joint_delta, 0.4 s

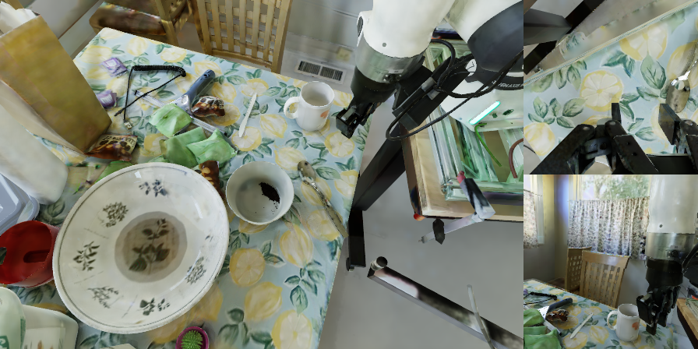R joints 0 -11 29 -158 8 145 64, 327 174 152, -5 -2 -100, 67 74 -5, 42. Camera 498 535 621, 2 -45 -89, -100 -7 1

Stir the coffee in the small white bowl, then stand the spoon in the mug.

R497616548560407558709501
